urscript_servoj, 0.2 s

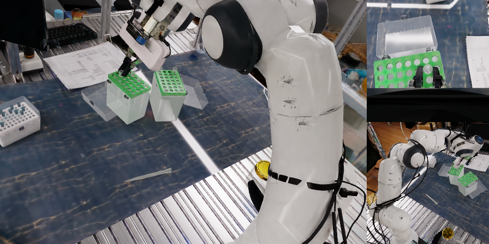R joints 11 33 -22 -97 48 112 -81, 655 24 154, -2 53 -85, 100 4 0, 14. Camera -51 442 774, 49 -53 -69, -55 -80 23
servoj([0.1882, 0.5769, -0.3796, -1.6902, 0.8380, 1.9622, -1.4129])
rq_move(213)

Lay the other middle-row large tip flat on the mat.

servoj([0.2013, 0.4989, -0.4047, -1.6645, 0.7814, 1.8714, -1.3305])
rq_move(230)
